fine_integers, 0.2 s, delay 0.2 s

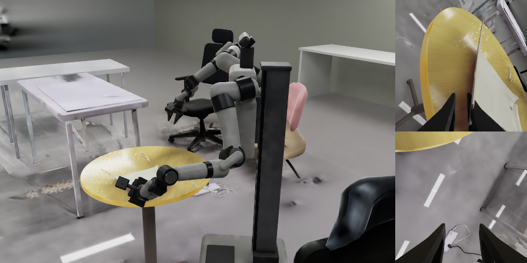R 418 -341 120, 35 0 -94, 88 -35 33, 36. L 477 365 62, 64 -69 -33, -29 -61 73, 12. Base. Camera 91 1714 815, 8 -94 -34, -100 -9 0
41835,-34092,12049,23851,16603,4339,3578,47729,36521,6185,20230,692,9477,1233,0,0,0

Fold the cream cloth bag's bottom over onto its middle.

41835,-34092,12049,23842,16597,4336,3648,47026,34871,7688,21742,-2035,10247,765,0,0,-3
